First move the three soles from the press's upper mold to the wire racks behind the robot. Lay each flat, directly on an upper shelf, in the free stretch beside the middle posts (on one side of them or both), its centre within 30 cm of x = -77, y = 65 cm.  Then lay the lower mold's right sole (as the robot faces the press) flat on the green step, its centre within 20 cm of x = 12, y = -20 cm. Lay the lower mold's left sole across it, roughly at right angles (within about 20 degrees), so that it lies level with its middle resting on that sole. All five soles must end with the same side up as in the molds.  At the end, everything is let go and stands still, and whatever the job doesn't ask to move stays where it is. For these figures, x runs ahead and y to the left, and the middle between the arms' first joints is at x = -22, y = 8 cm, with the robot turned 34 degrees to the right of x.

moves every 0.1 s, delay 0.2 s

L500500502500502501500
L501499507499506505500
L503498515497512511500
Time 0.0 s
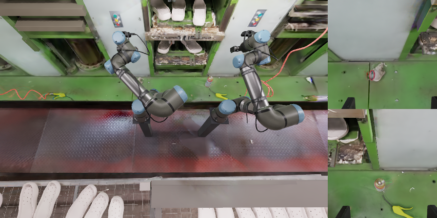C567 R638738470498588548600501502087 L428741471501588548600499500087

L507496525496519516500
L512495535496524520500
L519493545497528524500
L528491552498529527500
L539489557499530528500
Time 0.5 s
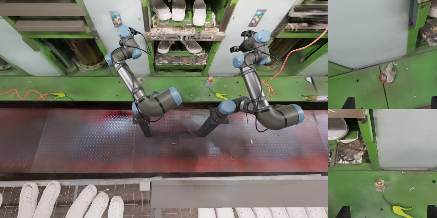C567 R638738470498588548600501502087 L432739482492589545593523471087

L550487559501529527500
L560487557502529526500
L567487551504526524500
L568489542504523522500
L564490533505518518500
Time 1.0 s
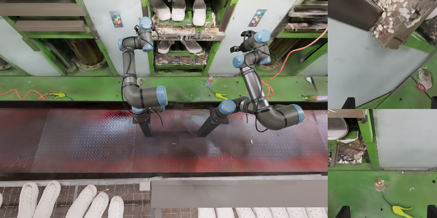C567 R638738470498588548600501502087 L456734507478581554554556437087

L552492522504514514500
L534495513503509508500
L515498505501504503500
L503499502
hold
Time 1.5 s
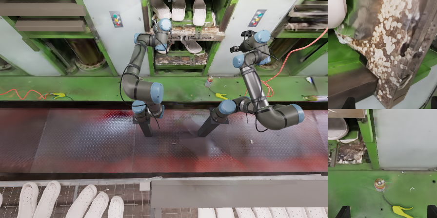C567 R638738470498588548600501502087 L476731516474573563529568433087

hold
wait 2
L506495510502500502500
L523482534509500506500
L548468560517499510500
L570464570522499512500
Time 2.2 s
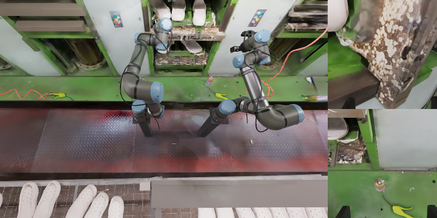C567 R638738470498588548600501502087 L479729520473571565527571435087

L576471559521498510500
L560483536516498506500
L530493515508499502500
L508498503
hold
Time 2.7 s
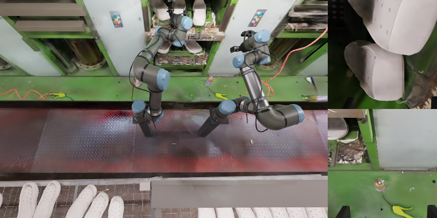C567 R638738470498588548600501502087 L506718542464546581519589458087

hold
hold
L497502504500500500474
L495504509500500500474
L495504509500500500476
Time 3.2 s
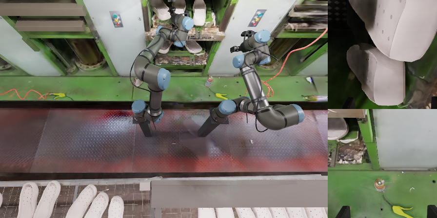C567 R638738470498588548600501502087 L506718542464546581519589458086

L496505510500500500491
L495506511
L496506510
L496506510
L496506511
